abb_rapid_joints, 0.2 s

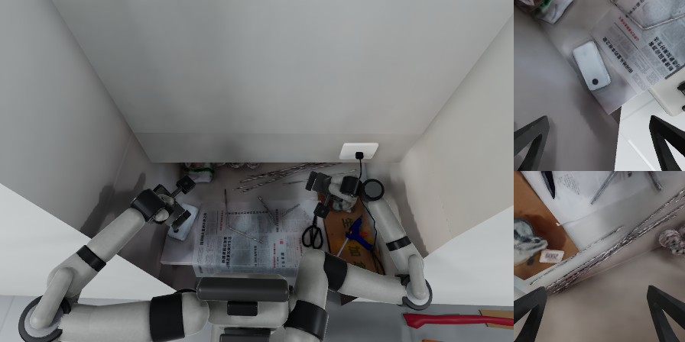R joints 8 80 33 -135 -14 -48 -73, 410 -239 249, 37 18 -91, 23 93 28, 89. L joints -103 93 -81 -138 74 71 -13, 277 253 344, 31 0 -95, -63 -75 -21, 89. Camera -90 -43 1241, 50 3 -87, 3 -100 -2
T_ROB_R: MoveAbsJ [8.3,79.7,33.3,-134.9,-13.8,-47.6,-72.7], vmax, fine, tool0;
T_ROB_R: g_MoveTo 89.3;
T_ROB_L: MoveAbsJ [-102.9,93.3,-81.3,-137.6,74.3,70.6,-13.1], vmax, fine, tool0;
T_ROB_L: g_MoveTo 89.1;

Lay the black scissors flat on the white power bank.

T_ROB_R: MoveAbsJ [1.8,79.9,21.3,-134.1,-20.2,-43.8,-69.4], vmax, fine, tool0;
T_ROB_R: g_MoveTo 89.1;
